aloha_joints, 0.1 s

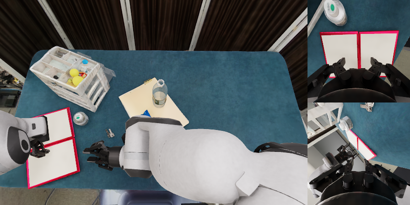R joints 5 23 38 -142 131 133 -91, 305 219 112, 8 94 -34, -65 -21 -73, 36. L joints 16 6 9 -154 -1 159 55, 372 429 62, -1 1 -100, -96 -28 0, 85. Camera 237 -28 856, 35 -1 -93, -2 -100 0
[0.277, 0.110, 0.162, -2.680, -0.022, 2.783, 0.959, 1.00, 0.091, 0.402, 0.667, -2.486, 2.284, 2.325, -1.589, 0.42]

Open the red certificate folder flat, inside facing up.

[0.268, -0.072, 0.168, -2.725, 0.030, 2.649, 0.904, 0.99, 0.091, 0.402, 0.667, -2.486, 2.284, 2.325, -1.589, 0.42]
